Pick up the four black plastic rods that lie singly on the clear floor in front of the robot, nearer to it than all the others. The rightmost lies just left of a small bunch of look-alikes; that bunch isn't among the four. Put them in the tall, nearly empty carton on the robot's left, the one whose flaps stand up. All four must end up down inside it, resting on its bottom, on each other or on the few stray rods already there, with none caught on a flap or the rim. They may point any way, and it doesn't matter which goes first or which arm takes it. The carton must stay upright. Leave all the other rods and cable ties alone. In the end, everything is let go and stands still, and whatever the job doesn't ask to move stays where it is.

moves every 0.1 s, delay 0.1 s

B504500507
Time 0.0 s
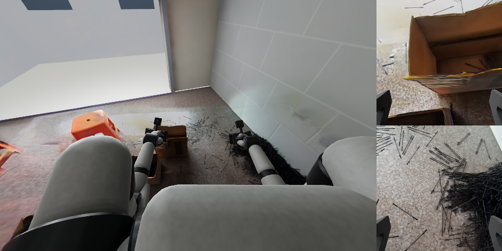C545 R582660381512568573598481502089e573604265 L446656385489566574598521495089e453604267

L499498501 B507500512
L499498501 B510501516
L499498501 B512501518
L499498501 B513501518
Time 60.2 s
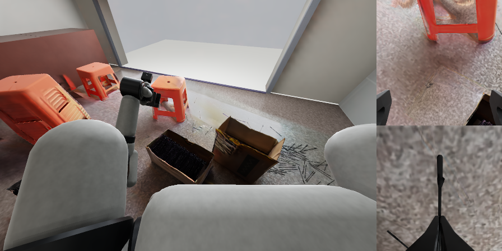C544 R620677264499600502551499586002e620542254 L446587386489566574598521496089e445588283

R496501497
R496501497
R498500498
hold
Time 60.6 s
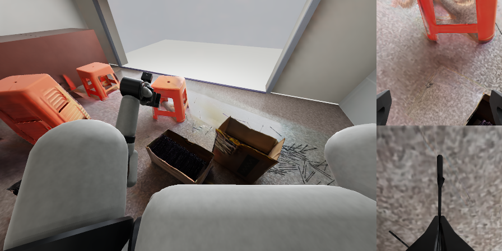C544 R619677264498600501551500586002e620542254 L446587386489566574598521496089e445588283

hold
hold
hold
R501488505501501501500
R501476510502501503500
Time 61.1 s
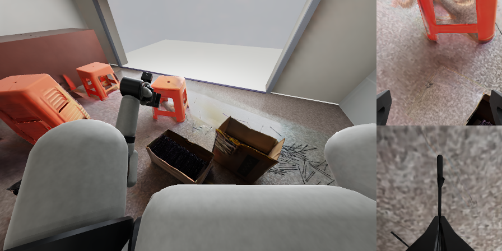C544 R618676263497600501552500586002e620540254 L446587386489566574598521496089e445588283

R506461521503502504500
R510454529504504504500
R509451534505505505500
R508453535505506506500
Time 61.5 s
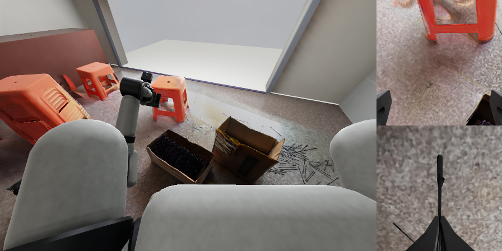C544 R619661271491599504555502583002e619528252 L446587386489566574598521496089e445588283

R507455538505508507500
R507456541506509507500
R505456545508509507500
R502458544508510508500
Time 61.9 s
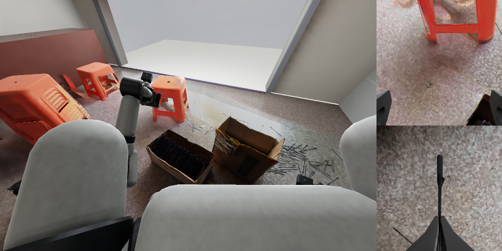C544 R620644284481597512565504576002e617515248 L446587386489566574598521496089e445588283

R497460544507509508500
R494460545507508507500
R489461545506507505500
R488462543505506503500
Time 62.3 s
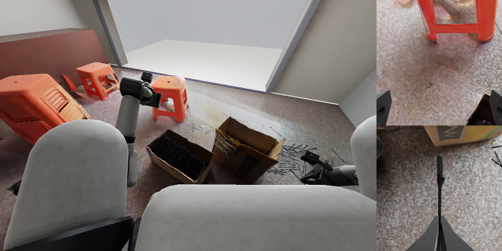C544 R618628301472593524575505566002e615508245 L446587386489566574598521496089e445588283

R483462543505504503500
R482462542504503503500
R480463541503502502500
R477464541503500501500
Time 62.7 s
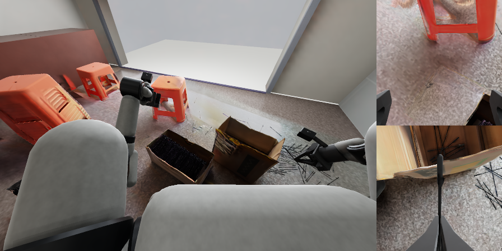C544 R612613317471591530579505561002e613504243 L446587386489566574598521496089e445588283

R474469536503499501500
R477473531502498501500
R485482522
R488486518
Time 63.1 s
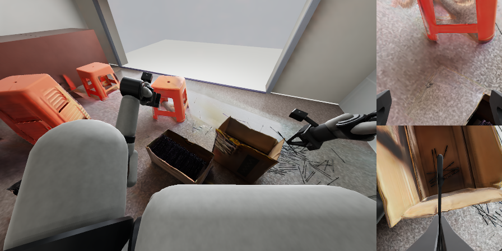C544 R604601330470590532579504561002e614504243 L446587386489566574598521496089e445588283

R492494509
R496497505
R498499503
R499499503
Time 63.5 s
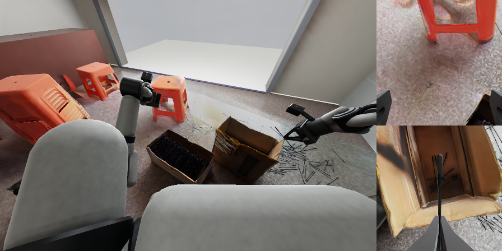C544 R602599332470590532579505561002e614505245 L446587386489566574598521496089e445588283

R499499503
R499499503
R499499502
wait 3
R491505508500499500500
R483509516500497499500
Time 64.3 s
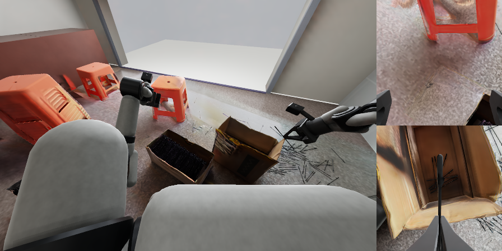C544 R601599333469590532578505562002e615506246 L446587386489566574598521496089e445588283

R478517521499496499500
R479525519498496499500
R483528518497497499500
R487531515497497499500
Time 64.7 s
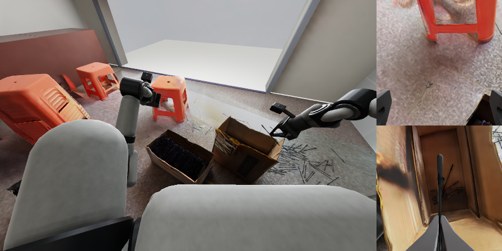C544 R591604341467590528574506566002e617514254 L446587386489566574598521496089e445588283

R489533514497496499500
R491536510496497499500
R492537507495497500500
R493539505495497500500
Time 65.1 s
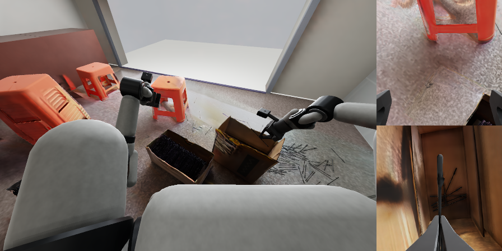C544 R586616346467592523571508570002e618525263 L446587386489566574598521496089e445588283

R496539504495497499500
R495539502495497499500
R496539501495497498500
R497539500494497498500
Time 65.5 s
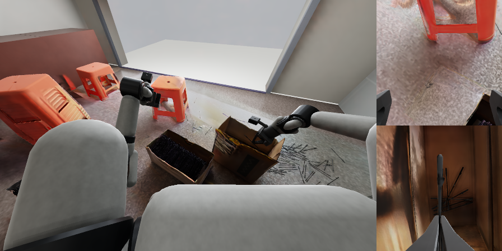C544 R584630348468593515568512572002e616537270 L446587386489566574598521496089e445588283

R497539499494497498500
R498539499495497497500
R498538498495497496500
R497540497494498496500
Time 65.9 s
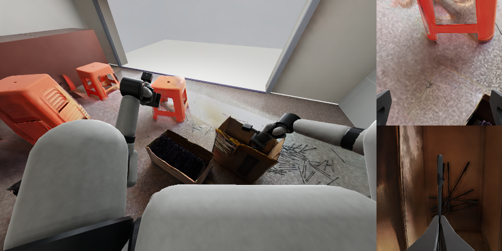C544 R584644349471595507565514575002e613547276 L446587386489566574598521496089e445588283

R497541497495498497500
R497540496495498497500
R498540495496498497500
R497540497497498498500
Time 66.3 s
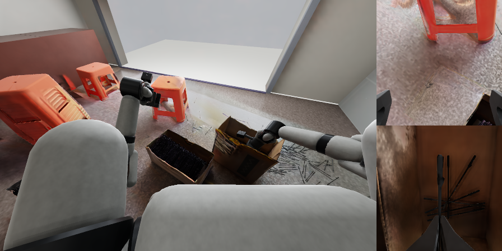C544 R583659348476597501564515575002e607557281 L446587386489566574598521496089e445588283

R497540495497498498500
R498540496
R498539498
R498525497
